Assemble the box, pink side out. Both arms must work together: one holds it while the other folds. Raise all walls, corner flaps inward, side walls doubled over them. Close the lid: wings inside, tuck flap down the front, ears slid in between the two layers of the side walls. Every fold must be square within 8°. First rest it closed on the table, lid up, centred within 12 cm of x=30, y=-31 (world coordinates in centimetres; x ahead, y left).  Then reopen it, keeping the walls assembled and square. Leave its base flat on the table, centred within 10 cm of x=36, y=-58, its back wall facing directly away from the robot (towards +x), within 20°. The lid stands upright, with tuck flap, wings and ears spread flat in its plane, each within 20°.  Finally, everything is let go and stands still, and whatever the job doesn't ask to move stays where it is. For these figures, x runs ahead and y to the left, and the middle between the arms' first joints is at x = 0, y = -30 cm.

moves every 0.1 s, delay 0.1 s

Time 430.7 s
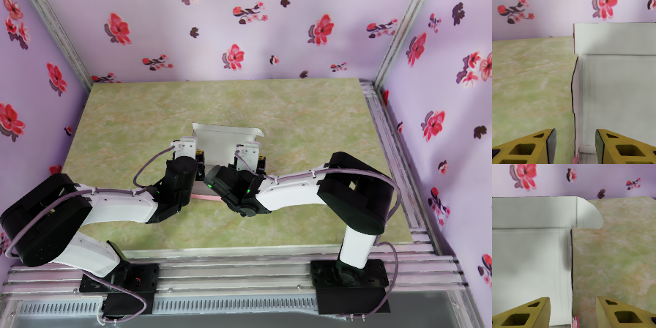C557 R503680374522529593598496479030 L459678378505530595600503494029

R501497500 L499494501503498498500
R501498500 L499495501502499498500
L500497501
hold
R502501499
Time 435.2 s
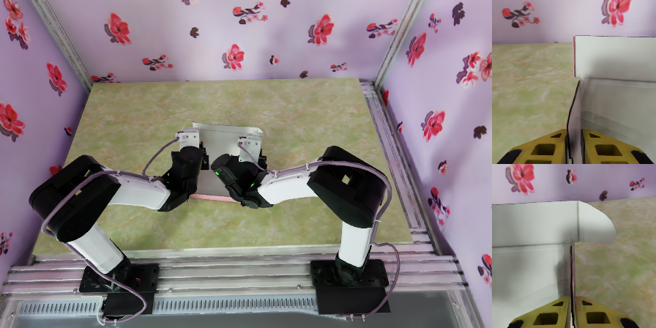C557 R504682383522528594598498478001 L459680388499527596600502500009

hold
L500499500501500499491
L500498500501500499491
L498498500
R502500499 L497498500
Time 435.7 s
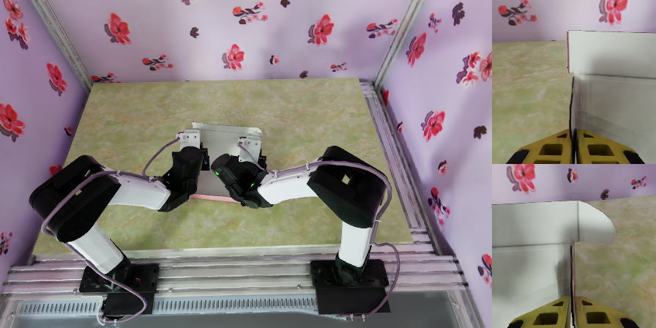C557 R504683383521528594598499479001 L460680388500528596600501499001

R502500499 L497498500
R502499499 L497498500
R502499499 L497498500
R502500499 L497498500
R502500499 L497498500
R502500499 L497498500
R502500500 L497499500
L498499500
L498499500
L498499500
L498499500
L498499500
L498499500
L498500500
L498500500
L498500500
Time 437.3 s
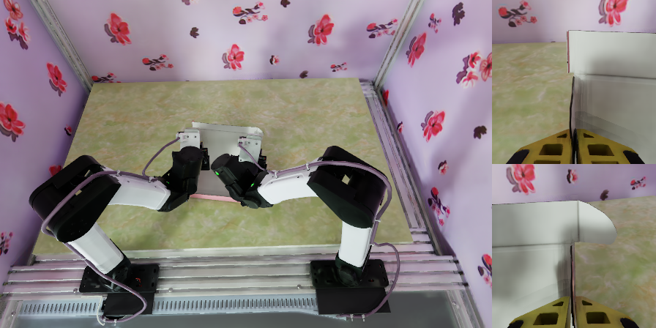C557 R504682383521528594598499478001 L460680388501527596600501499001

L498501500500500500499
L498501500
L498501500500502500499
L498501500499504499499
R501501499 L498501500499504499499
L498501501499504500499
L499501501499503500514
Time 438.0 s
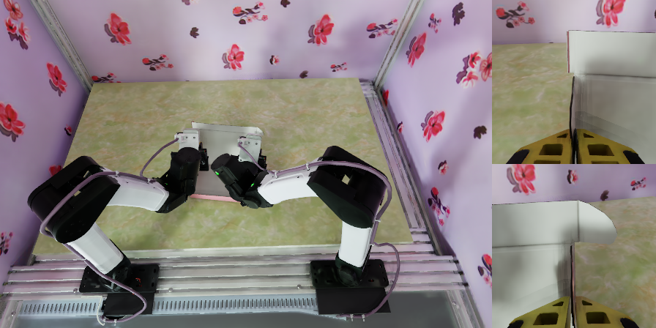C557 R504682383521528594598499478001 L460680388503527596600500497001

L499501501499502500505
hold
L504500499499503498500
L502500500
hold
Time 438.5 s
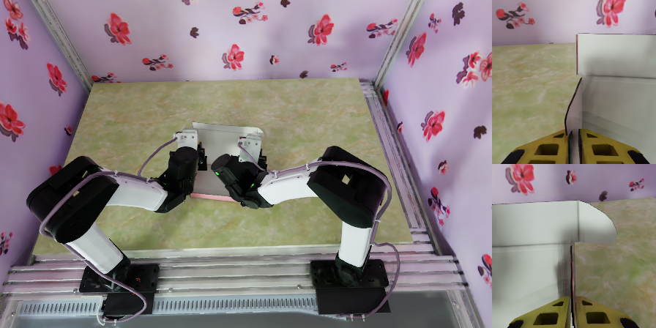C557 R504682383522527594597498478001 L459680388503527596600501496005

hold
R500500500500500500514 L501501500499501499514
R500500500500500501505 L501501500499501499505
L502501500
R497497502502500503500 L505504498499502500495
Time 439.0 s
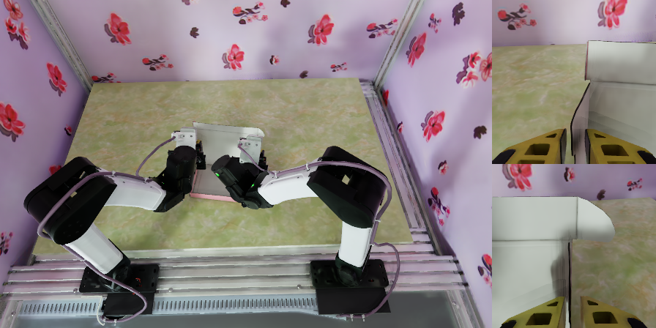C557 R505683382523528593597494478006 L458679388503526596600500497012

R496496502502500504500 L505504498
R496497502502500503500 L505504498
R496497502502500503500 L504504499
R496497502502500503506 L503503496499502500510
R497497502501500503506 L503502493499502500510
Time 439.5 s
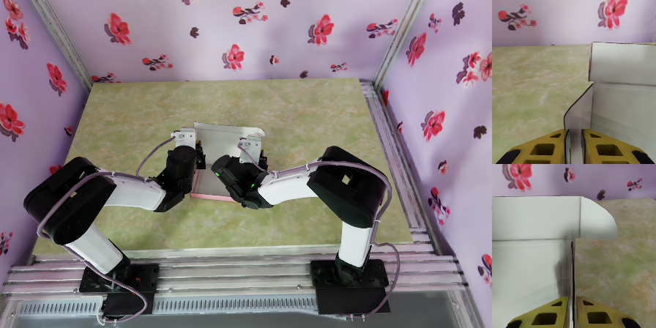C557 R505683382523528593597495478003 L458679388503526596600500497013

R497497500501500502514 L502499483499501500511
R497497498501500502512 L502495473499501500505
R495495490501500502513 L499492468
R494493482501500502507 L494493468
R493491473500499501500 L489504468499496502500
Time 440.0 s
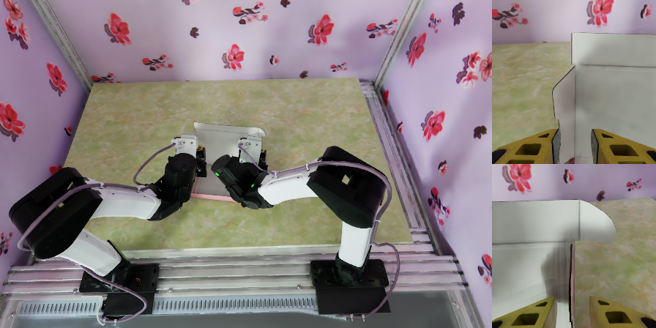C557 R505683382523527593597497477022 L460677380509527596600499491023

R494488467 L487514466499496503500
R504484471498491501508 L488520468496502505500
R514483477497485502508 L491521472494508507500
R527486480494471501515 L498514482490518509494
R526490484491459502512 L508513488485528512494
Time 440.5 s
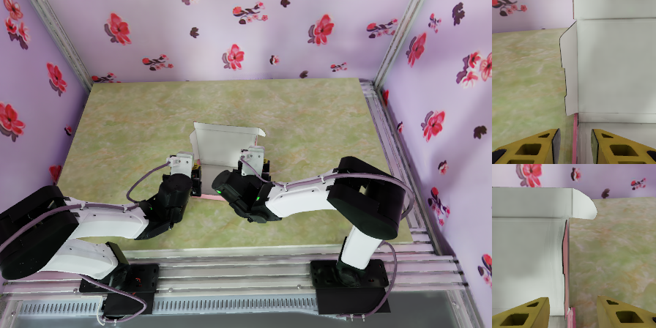C557 R509681370512530595599495489036 L458682367515532594599502484021

R519489490490450501516 L514515492481536516492
R506486494490444501510 L519520490478541519495
R491488498489440497512 L526518488477546519494
R483497497487437492508 L529514486478548517500
R478505495484434489511 L528514484478549516495
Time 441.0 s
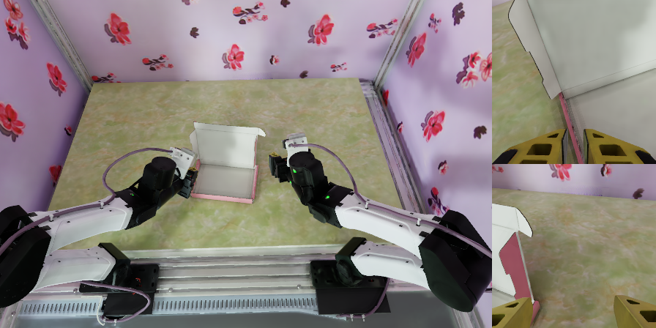C557 R526675373477539589596498526056 L459685367537554575586510451012

R477497496484432491508 L526518481476549516500
R473492496486432493509 L523521479476548515500
R471494492487433494506 L519520478477546514500
R465501485488436495507 L514526478482538511494
R464505480489442495500 L510532479485530508494
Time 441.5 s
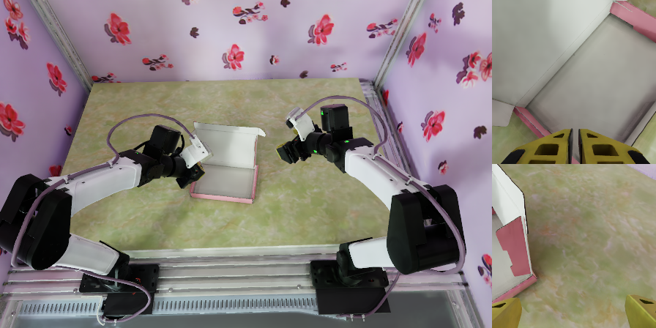C557 R526675384439563549558494581072 L467690367552580531546505411000

R468506477490452497500 L505538482489520504500
R473504476491462499500 L504538490493513501500
R480500474492474502500 L504527497497508499500
R484496474493482505500 L504520499499506498500
R487494477493488507500 L504512499500504497500
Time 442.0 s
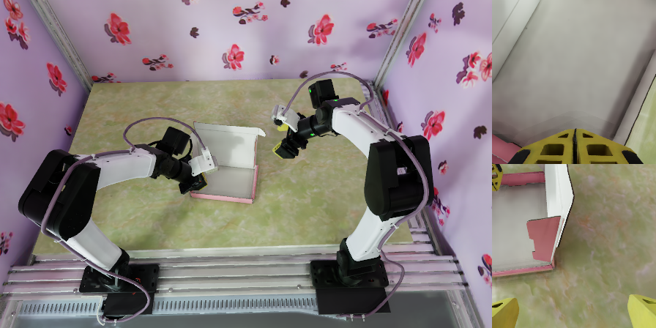C557 R521678385433572521524494597074 L467702364550585516533498406000

R487492482494491508500 L503508499500504497500
R487491485494493508500 L503506498499503498500
R487491487494494508500 L502506498498503498500
R488492488495495508500 L502506497498503498500
R490494490496496507500 L502506497498503498500
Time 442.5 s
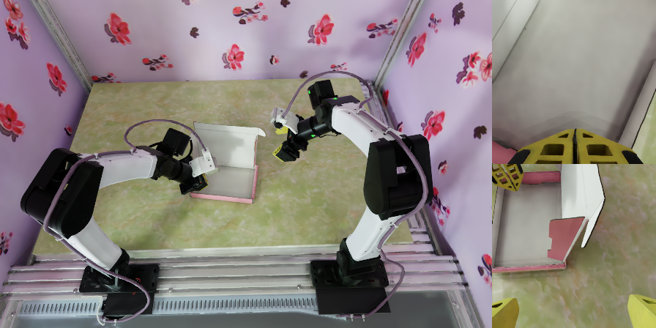C557 R520678382431571515519497598074 L468703364551584516532499405000

R493496493497497505500 L502506497498502499500
R495497496498499503500 L501504498
R497498499 L501502498
R499498500
hold
